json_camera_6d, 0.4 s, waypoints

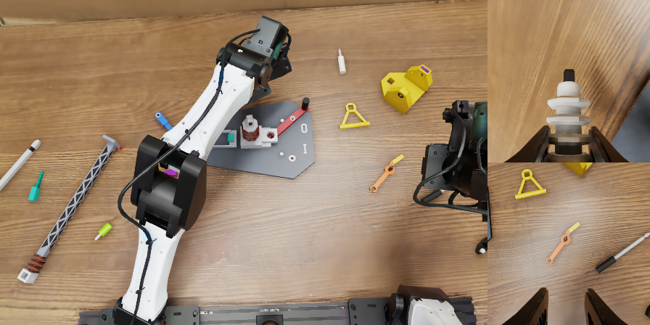R 326 -2 688, 7 -13 99, 99 9 -6, 27. L -1 -187 915, -11 -16 98, 43 88 19, 28. Camera 900, -4 -33 -94
{"right": {"position": [0.326, -0.002, 0.688], "rotation": [0.079, -0.987, -0.139, 0.994, 0.088, -0.059], "gripper": 0.027}, "left": {"position": [-0.001, -0.187, 0.915], "rotation": [0.894, -0.448, 0.033, 0.434, 0.880, 0.192], "gripper": 0.028}}

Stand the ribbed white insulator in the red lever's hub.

{"right": {"position": [0.326, -0.002, 0.688], "rotation": [0.078, -0.987, -0.139, 0.994, 0.087, -0.059], "gripper": 0.026}, "left": {"position": [0.016, -0.176, 0.867], "rotation": [0.972, -0.162, 0.169, 0.121, 0.966, 0.230], "gripper": 0.000}}
